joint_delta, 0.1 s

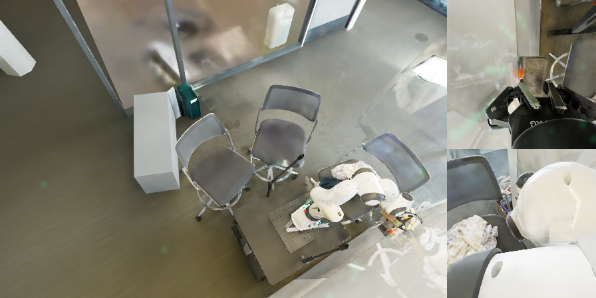R joints 8 9 -38 -137 -26 153 -9, 452 -303 168, 1 -34 -94, -2 94 -34, 51. Camera -826 -131 1980, 20 44 -87, 91 -42 0

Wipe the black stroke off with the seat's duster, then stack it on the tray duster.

R500500500500500500500514
